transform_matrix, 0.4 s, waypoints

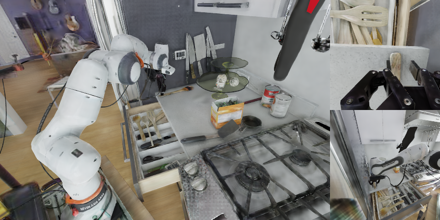R 656 363 32, -4 15 -99, 37 92 12, 41. Camera 44 -478 590, 49 66 -57, 75 -65 -10
matrix: -0.929 0.369 -0.035 0.656 0.360 0.921 0.147 0.363 0.087 0.124 -0.988 0.032; gripper: 0.041

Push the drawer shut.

matrix: -0.922 0.386 0.018 0.522 0.386 0.919 0.085 0.376 0.016 0.085 -0.996 0.051; gripper: 0.030
